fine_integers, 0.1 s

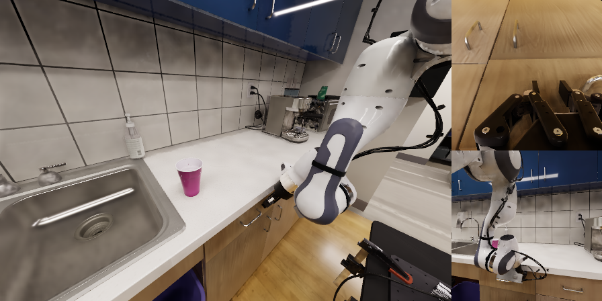R 526 -94 73, 44 -2 -90, 5 100 0, 36. Camera 313 381 553, 65 -63 -42, -68 -73 3
52625,-9447,7340,721,26886,-153,3574

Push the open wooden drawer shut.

52357,-9755,7255,716,26907,-180,3511
